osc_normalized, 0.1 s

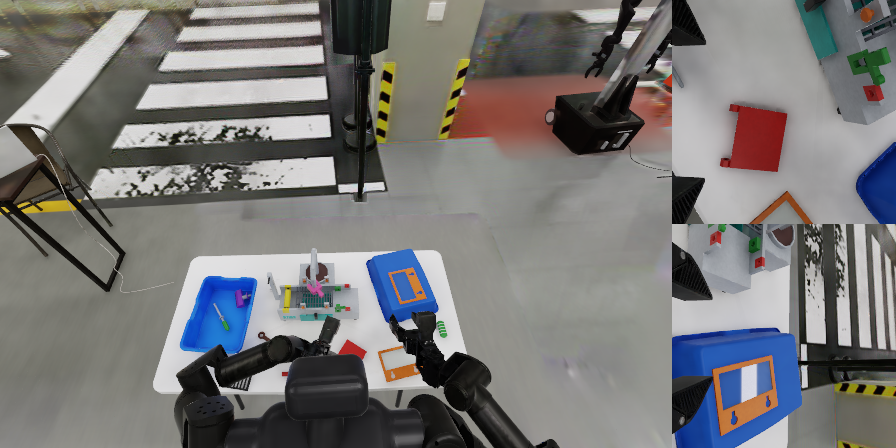R 377 -263 237, 83 10 -54, 8 -99 -6, 64. L 293 -16 131, 33 -21 -92, -45 -89 4, 102. Camera -77 -35 1304, 64 -1 -77, -5 -100 -2

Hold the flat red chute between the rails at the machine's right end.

[0.000, 0.000, 0.000, 0.000, 0.000, 0.000, -0.21, 0.015, -0.060, -0.069, 0.024, 0.027, -0.035, -1.00]
